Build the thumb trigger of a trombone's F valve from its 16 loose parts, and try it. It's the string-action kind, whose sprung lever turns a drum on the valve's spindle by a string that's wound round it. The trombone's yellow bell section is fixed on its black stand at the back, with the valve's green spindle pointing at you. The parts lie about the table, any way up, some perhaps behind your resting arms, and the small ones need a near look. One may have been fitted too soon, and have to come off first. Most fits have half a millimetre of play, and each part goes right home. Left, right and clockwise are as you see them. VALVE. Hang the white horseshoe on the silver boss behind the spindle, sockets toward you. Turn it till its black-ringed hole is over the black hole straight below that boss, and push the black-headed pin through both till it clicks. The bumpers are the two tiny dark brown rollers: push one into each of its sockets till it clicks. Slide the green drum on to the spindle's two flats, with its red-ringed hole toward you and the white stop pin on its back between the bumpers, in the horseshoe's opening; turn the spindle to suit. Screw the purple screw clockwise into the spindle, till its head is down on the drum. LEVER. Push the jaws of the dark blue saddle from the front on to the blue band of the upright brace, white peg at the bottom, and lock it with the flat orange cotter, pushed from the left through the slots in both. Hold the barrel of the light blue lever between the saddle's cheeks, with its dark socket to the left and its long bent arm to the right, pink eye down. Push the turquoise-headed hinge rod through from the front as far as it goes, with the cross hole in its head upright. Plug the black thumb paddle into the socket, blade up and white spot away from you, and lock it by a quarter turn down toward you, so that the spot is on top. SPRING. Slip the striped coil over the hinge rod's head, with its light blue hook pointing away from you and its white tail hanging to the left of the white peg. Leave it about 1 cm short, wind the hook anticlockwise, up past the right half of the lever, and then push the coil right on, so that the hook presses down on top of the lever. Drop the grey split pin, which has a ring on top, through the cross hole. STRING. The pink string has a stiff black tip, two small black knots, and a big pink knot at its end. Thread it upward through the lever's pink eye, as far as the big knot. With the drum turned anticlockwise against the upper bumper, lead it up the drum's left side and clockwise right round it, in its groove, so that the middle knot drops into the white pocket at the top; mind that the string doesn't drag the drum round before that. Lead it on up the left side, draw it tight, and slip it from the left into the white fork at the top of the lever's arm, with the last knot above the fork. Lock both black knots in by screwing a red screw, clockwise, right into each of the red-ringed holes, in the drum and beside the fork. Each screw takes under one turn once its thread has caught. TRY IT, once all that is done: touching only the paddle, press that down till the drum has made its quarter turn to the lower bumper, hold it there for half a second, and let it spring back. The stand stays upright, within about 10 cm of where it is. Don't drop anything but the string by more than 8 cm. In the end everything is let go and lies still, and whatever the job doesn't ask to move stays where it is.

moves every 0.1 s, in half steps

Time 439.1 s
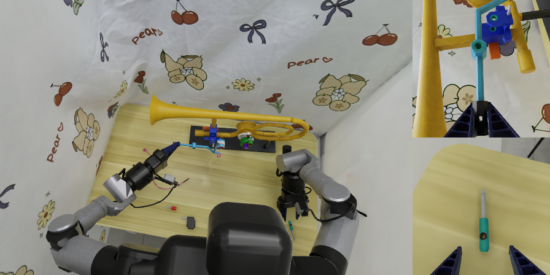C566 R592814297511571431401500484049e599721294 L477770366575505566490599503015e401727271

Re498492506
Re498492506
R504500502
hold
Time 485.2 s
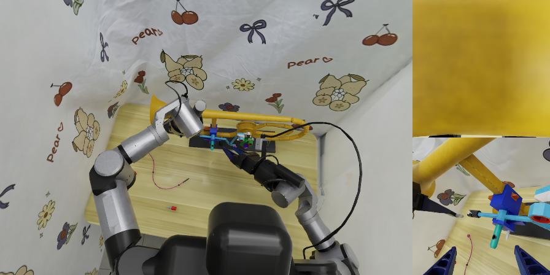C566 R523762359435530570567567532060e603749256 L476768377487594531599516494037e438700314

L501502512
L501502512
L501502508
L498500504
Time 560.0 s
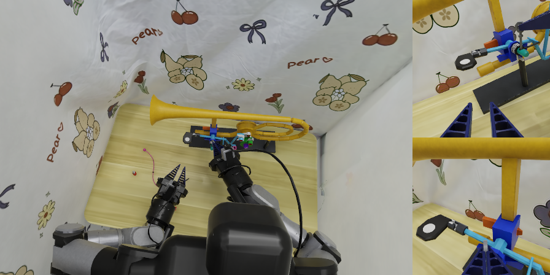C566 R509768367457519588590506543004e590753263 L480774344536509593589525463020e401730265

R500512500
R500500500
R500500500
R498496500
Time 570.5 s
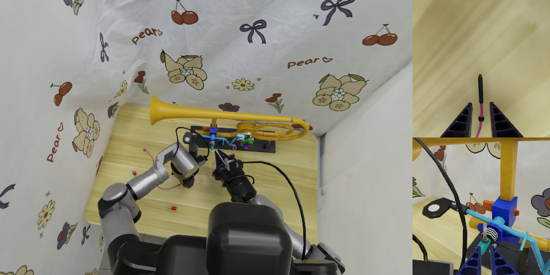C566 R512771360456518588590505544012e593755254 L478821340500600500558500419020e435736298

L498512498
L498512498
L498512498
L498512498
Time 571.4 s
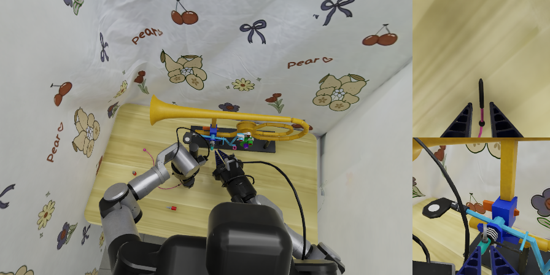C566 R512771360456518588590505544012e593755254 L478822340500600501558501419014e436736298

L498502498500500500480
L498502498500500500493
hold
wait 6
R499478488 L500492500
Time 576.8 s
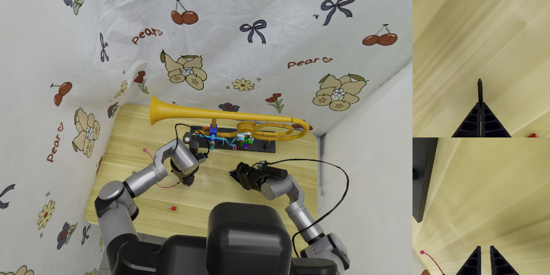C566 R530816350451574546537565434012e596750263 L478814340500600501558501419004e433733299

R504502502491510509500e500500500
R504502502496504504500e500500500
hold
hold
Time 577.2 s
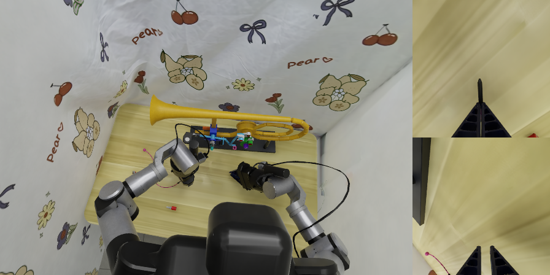C566 R530816350450574545534564431012e596750263 L478814340500600501558501419003e433733299

hold
hold
R500500502498502502500e500500500
R500500500491508509500e500500502
R500498500481516517500e500498504
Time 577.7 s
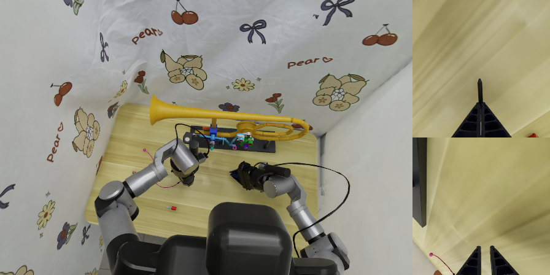C566 R531816350448574543527562427012e596750263 L478814340500600501558501419003e433733299

R504496500474524526500e500498506
R504492504468528534500e500498506
R505486510464532540500e499496508
R507476518461538547500e501496510
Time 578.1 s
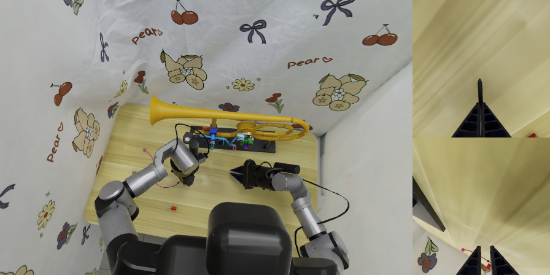C566 R531813351437567539493545411012e596749265 L478814340500600501558501419003e433733299

R509466523461540551500e501496508
R516458531463540552500e501496510
R520450539463540552500e499496510
R527448544467538552500e499496512
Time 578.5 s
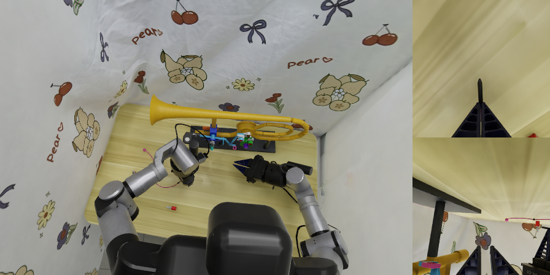C566 R534803358425551543455508411012e596749266 L478814340500600501558501419003e433733299

R531446546473534550500e499496510
R537454542475530546500e499496510
R532458536480526539500e501496508
R528470526488518527500e500498504
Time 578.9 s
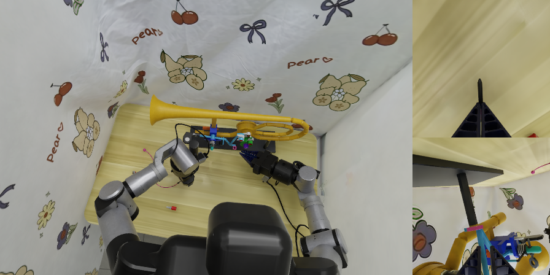C566 R540793366421534552440477423012e596748268 L478814340500600501558501419003e433733299

R519484517493510514500e500498502
R506492508496504506500e500500502
hold
hold
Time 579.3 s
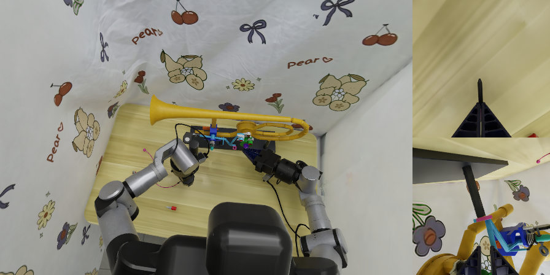C566 R542792368422532554438473426012e596748269 L478814340500600501558501419003e433734298

hold
hold
L514498475512500493497
L531494450523500487497
L529498450517504487497
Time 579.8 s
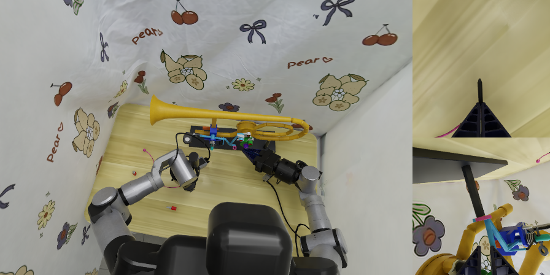C566 R542791368422531553439473426012e596748269 L481813335505599511559506419003e427736293

L531496450517504487497
L535494446525500484497
L527498450515502487497
L530498462515504487497
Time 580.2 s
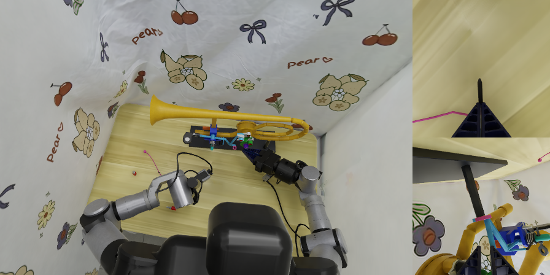C566 R542791368422531553439473426012e596748269 L487812327515596526559512421003e421739284

L538494472527502484497
L548496467527502480497
L549496479527502480497
L550496495527502480497
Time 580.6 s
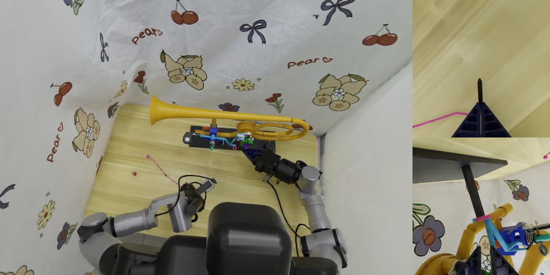C566 R542791368422531553439473426012e596748269 L497810325527584546561522424003e419744274

L550498501527502480497
L549498517527500482497
L547502521525500482497
L546502535527500482497
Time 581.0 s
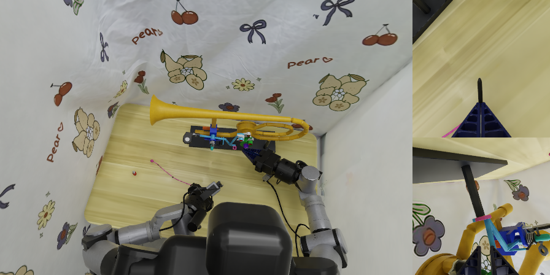C566 R542791368422531553439473426012e596748269 L507808331538567563565529430003e422749266

L545504541525502484497
L541504550521502485497
L536504556519500487497
L523504541515498491497
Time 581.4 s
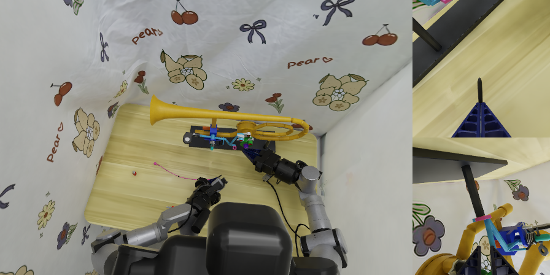C566 R542791368422531553439473426012e596748269 L516807342545551573568534434003e428754264

L521504541513498491497
L525504555513500491497
L524502557514500493497
L524500559515500491497
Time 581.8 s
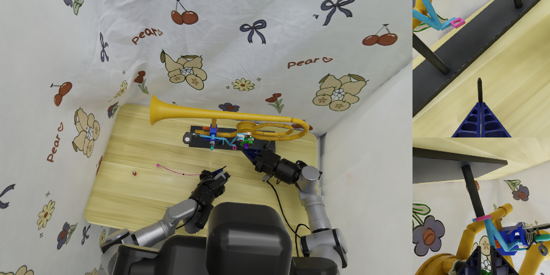C566 R542791368422531553439473426012e596748269 L522807353548540578570536438003e436757264

L526502560515500491497
L520504559512500493497
L510504535506500496497
L508502530506498496497
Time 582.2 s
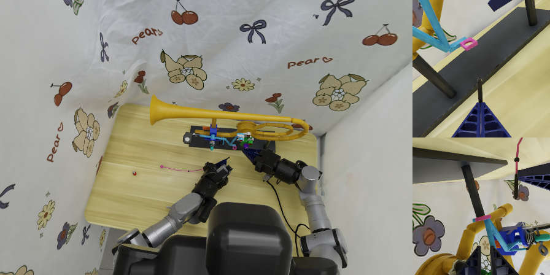C566 R542791368422531553439473426012e596748269 L526807363550531581572537441003e446759265

L514500531508500496497
L510506527506500496497
L505506522504498498497e521498513
L503508516502498498497e506494524
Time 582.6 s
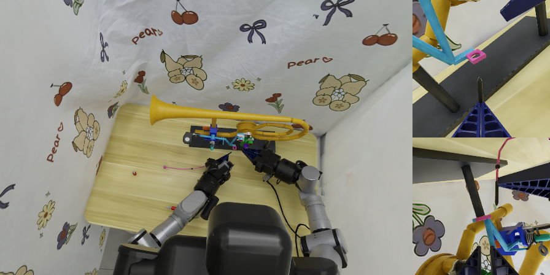C566 R542791368422531553439473426012e596748269 L528807369550525583574537444003e453760265

L509502513504502500497
L508504507502502500497
L505500510502502498497
L505500510502500498497e494490530
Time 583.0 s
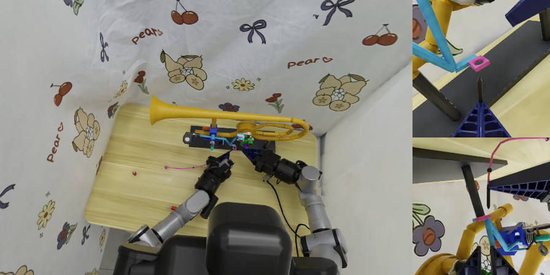C566 R542791368422531553439473426012e596748269 L529807371551523583574537444003e454759269

L506502508504500500497e492488533
L510500505
L504502504
hold
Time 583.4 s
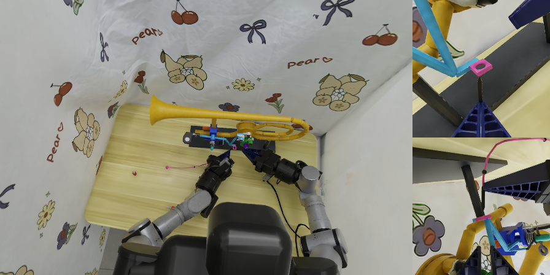C566 R542791368422531553439473426012e596748269 L530807373551522583574538445003e454758273

hold
L502502498
L502502498
hold
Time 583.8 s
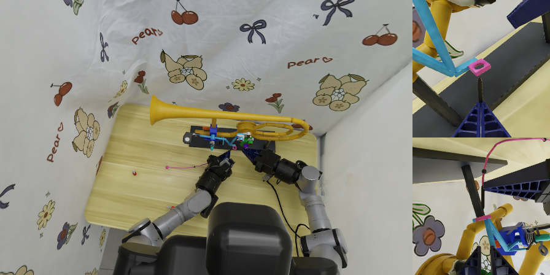C566 R542791368422531553439473426012e596748269 L530807373551522583574538445003e454757273

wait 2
L502496500
L504492500502502500497
L504490500
L502494500
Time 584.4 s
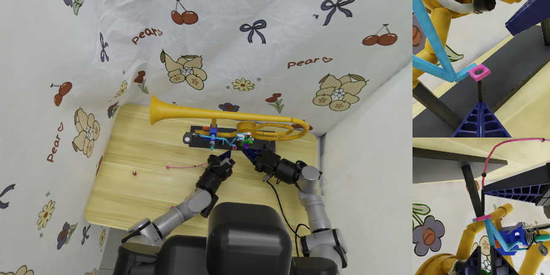C566 R542791368422531553439473426012e596748269 L531806373552521583573539444003e453757273

L502496500e493494514
L502498500e491492517
L506494500
L506492498
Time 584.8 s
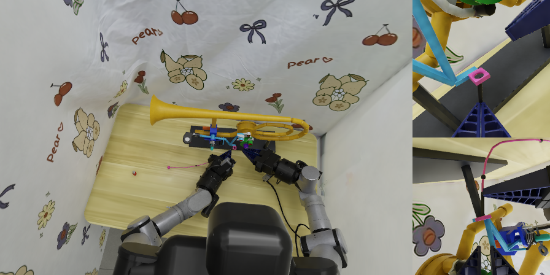C566 R542791368422531553439473426012e596748269 L532805373552521583573539444003e452757275

L504492500
L502492500
L502492500
L502494498e493494512
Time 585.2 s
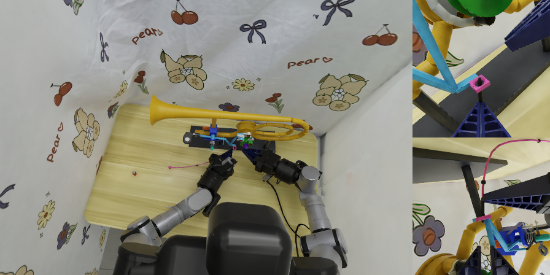C566 R542791368422531553439473426012e596748269 L532803373552521583574539444003e452757275

L502494500e491492517
L508490499
L508490497
L504492500
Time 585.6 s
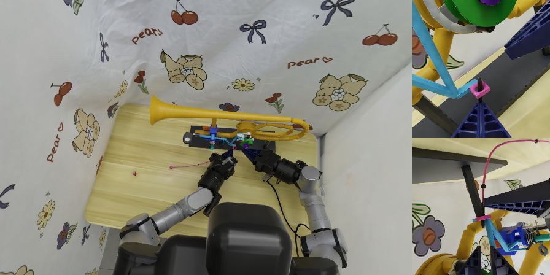C566 R542791368422531553439473426012e596748269 L533802372552521583574539444003e451756277

L504492500
L504492500
L502492500e493492514
L500496500e493492514
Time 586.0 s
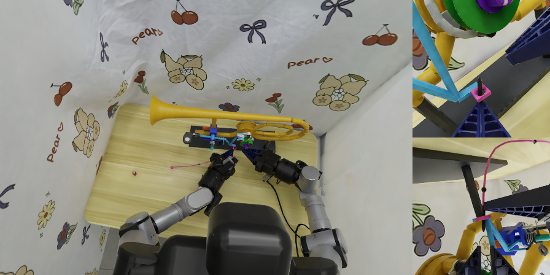C566 R542791368422531553439473426012e596748269 L533801373551521583574538445003e450755278

L504496500
hold
hold
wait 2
R491504509
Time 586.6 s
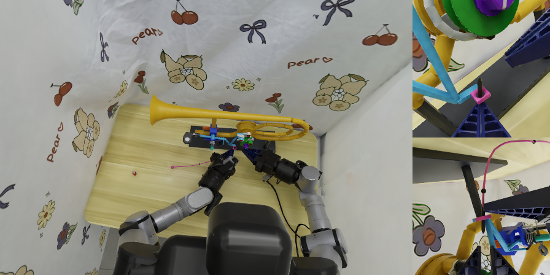C566 R541792368422531553439473426012e596748269 L534800372552521583574539444003e450755278

R481508515498500502500
R487506511
R491506509
R489508511
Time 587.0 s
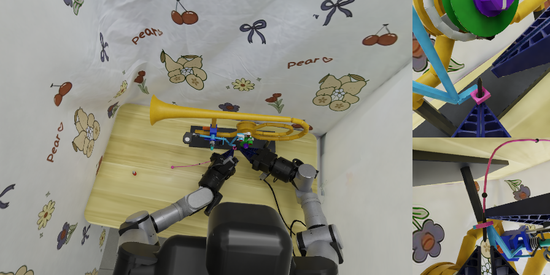C566 R539793371421531553439472426012e593747272 L534800372552521583574539444003e450755278

R487504511
R490504507
R490504507
R492504506
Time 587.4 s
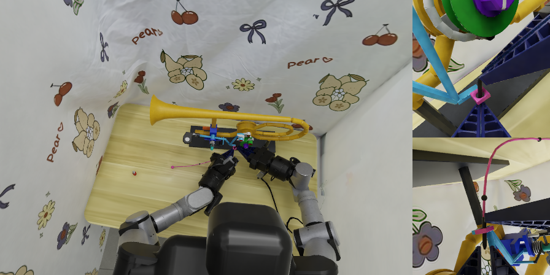C566 R536794372421531553439472426012e591747274 L534800372552521583574539444003e450755278

R492504506
R490504507
R492504506
R496502504
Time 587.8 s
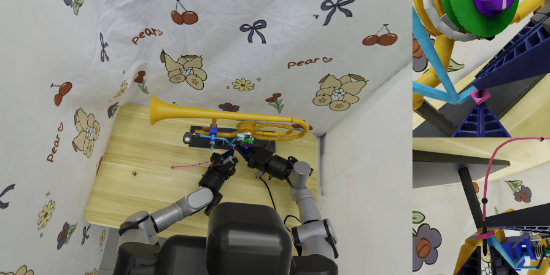C566 R535794373421531553439472426012e589747276 L534800372552521583574539444003e450755278

hold
R500500502500500502489
R500500502500500502489
hold
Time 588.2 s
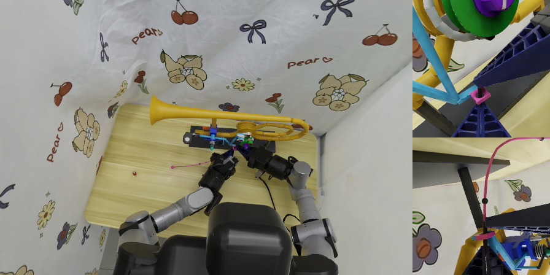C566 R535794373421530553439471426004e589746276 L534800372552521583574539444004e450755278

hold
hold
hold
hold
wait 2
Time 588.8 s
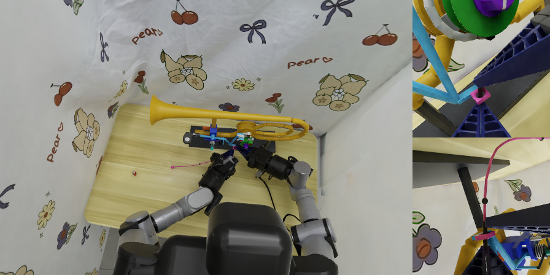C566 R535794373421530553439471426004e589746277 L534800372552521583574539444004e450755278

L500500500502500500514
L500500500502500500510
L498502498500500500506
L496504500
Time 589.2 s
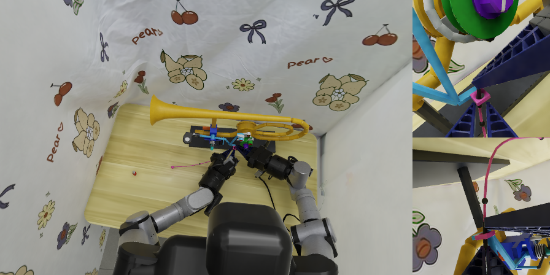C566 R535794373421530553439471426004e589746277 L534800372552520583574539445013e450755278

hold
hold
hold
hold
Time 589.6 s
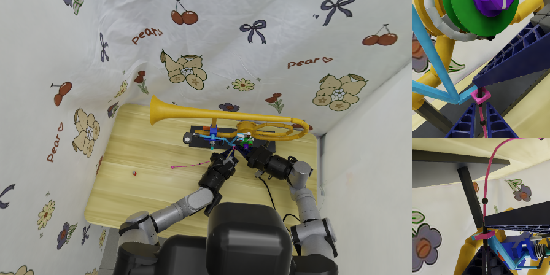C566 R535794373421530553439471426004e589746277 L534800373552520583574539445013e449755278

L491498487
L484494473
L471484458
L467472448500504498500
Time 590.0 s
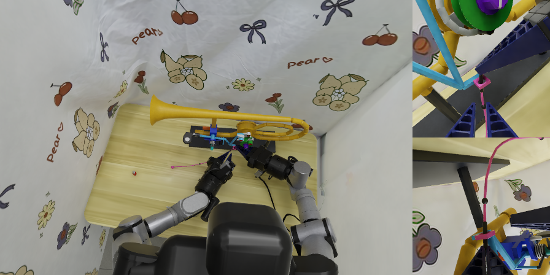C566 R535794373421530553439471426004e589746277 L529798366552520583573539444013e442755274

L478480463
L472464462500508494500
L455442447499514490500
L441432448499516490500
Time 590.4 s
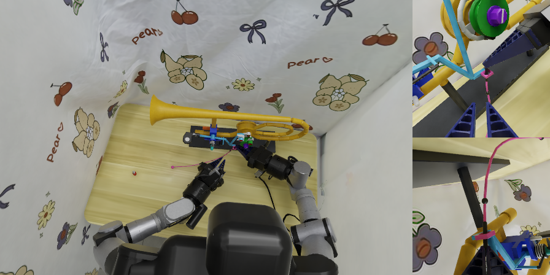C566 R535794373421530553439471426004e589746277 L521789356559519578570535438013e427751269

L439426458499518488500
L434424478501520486500
L431426492501522488500
L449438515501518490500e501518424
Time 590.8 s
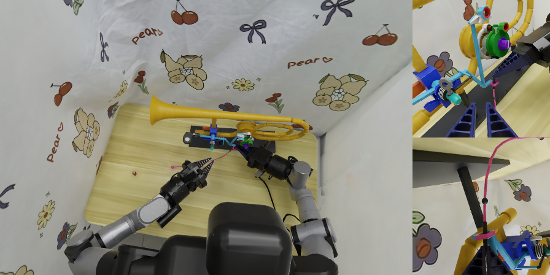C566 R535794373421530553439471426004e589746277 L509774352573512567562529427013e412744261

L449464523502508494500
L430460536499510490500
L450474529500508494500
L477486519
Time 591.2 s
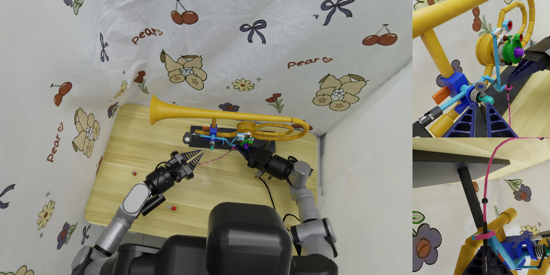C566 R535794373421530553439471426004e589746276 L500768356578509562558526423013e417749253

hold
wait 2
R504492500
R510482499
R510480497
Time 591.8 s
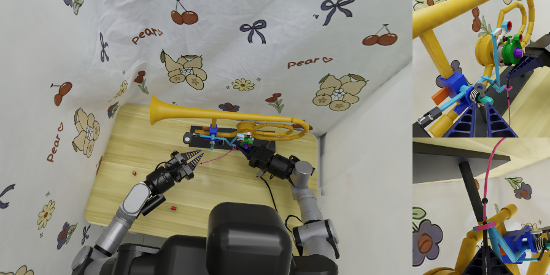C566 R536792374421530553439471426004e591747275 L500768356578509562558526423013e417749253

R508480497
R501486492515500491498
R497490486531502484497
R495492482533502486498
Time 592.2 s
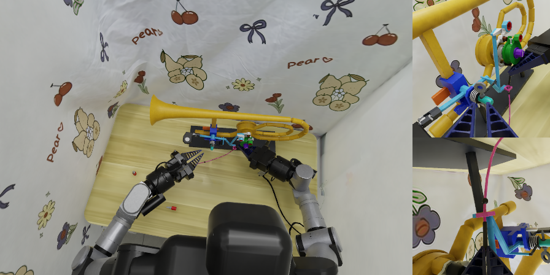C566 R537789372424528558437487424004e593749269 L500768356578509562558526423013e417749253

R495492484533502486498
R495492486533502484497
R495492484533502484498
R495490486535502486498
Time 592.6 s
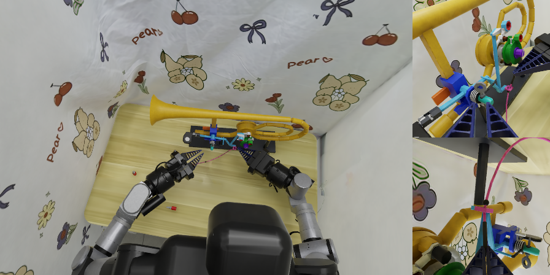C566 R536788369428521566436515425004e590753261 L500768356578509562558526423013e417749253

R495490486535502486497
R495488484525504488498
R495482484520508493498
R491476485512512495498
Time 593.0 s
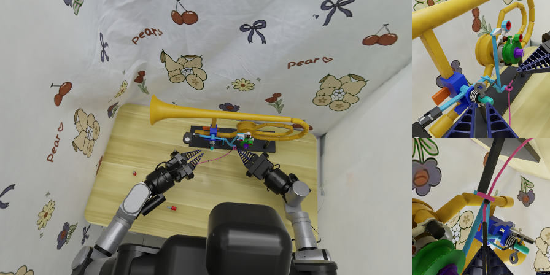C566 R536786366433515572435534432004e587757253 L500768356578509562558526423013e417749253

R489472485502516500498
R487466483502516502497e511504447
R485468481502516502498e515500451
R485474487500524500498
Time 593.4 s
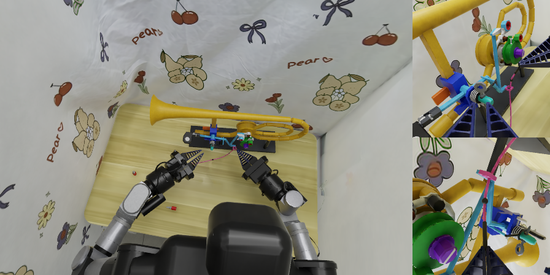C566 R535780364444515582425534443004e589757244 L500768356578509562558526423013e417749253

R486472495500532500498
R486468497502534500497
R486470497502534500498
R480474497506528496497
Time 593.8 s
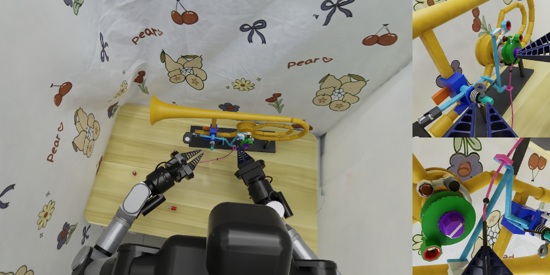C566 R535775364469514594413536466004e593756241 L500768356578509562558526423013e417749253

R478480497509524489498
R486484501515520481498
R490490501518514475498
R496496502518514473497
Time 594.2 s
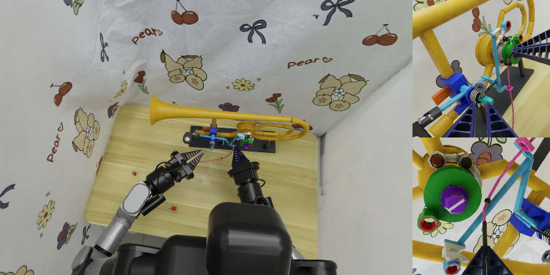C566 R533771365484506599417553484004e586758242 L500768356578509562558526423013e417749253

R494496502518514473498
R498492500521510481498e500498528
R504492498523504489498e512494535
R508490496524500496497
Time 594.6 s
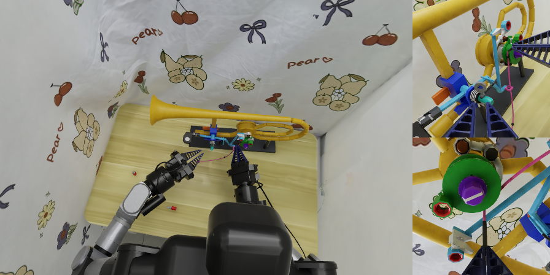C566 R534769364491490599423563499004e584759246 L500768356578509562558526423013e417749253

R510492495522500507498
R512492497511496519497
R512494499500494530498
R514488501496494536498
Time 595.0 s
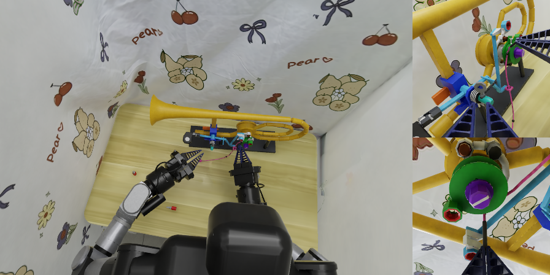C566 R537768364491483598413548501004e586758249 L500768356578509562558526423013e417749253

R512486501496492538498
R512486499498492536497
R512486499498494536497
R512488499496494538497
